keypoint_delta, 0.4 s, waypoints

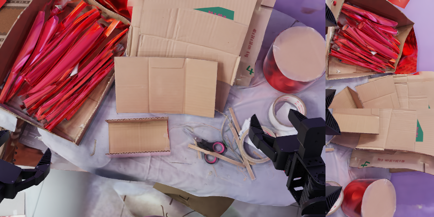R 241 1023 200, -21 60 77, 98 14 16, 81. L -287 1016 145, 33 58 75, 92 -1 -39, 94. Camera 1177, 0 98 20, 100 0 0

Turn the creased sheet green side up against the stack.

R480538546466487452381510470
